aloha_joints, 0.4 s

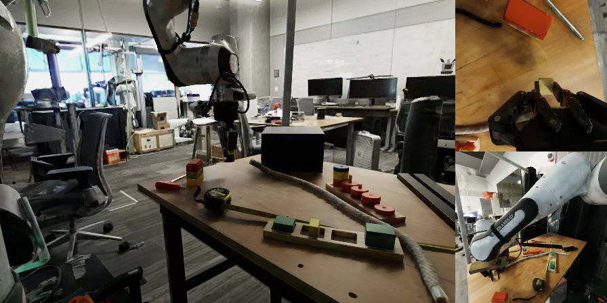R joints 25 34 4 -96 -4 131 58, 600 329 58, 1 -1 -100, 45 90 0, 26. Camera 61 -304 257, 63 75 -21, 76 -65 -3
[0.441, 0.587, 0.075, -1.676, -0.076, 2.280, 1.013, 0.32]

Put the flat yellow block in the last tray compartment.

[0.336, 0.305, 0.011, -2.060, -0.013, 2.377, 1.047, 0.00]
